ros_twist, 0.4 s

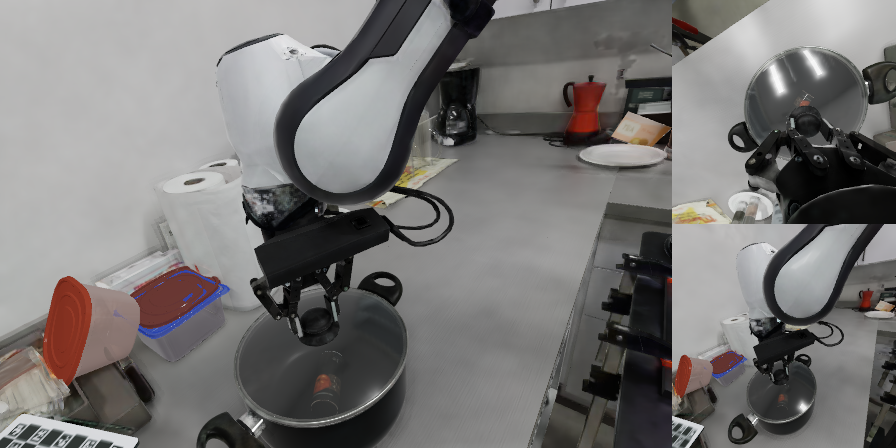R 526 348 155, -1 -1 -100, 44 90 -1, 47. Camera 234 589 483, 61 -65 -45, -77 -62 -14

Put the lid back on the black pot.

twist: {linear: {x: 0.000, y: 0.000, z: 0.000}, angular: {x: 0.00, y: 0.00, z: 0.00}}
gripper: {position: 0.007}
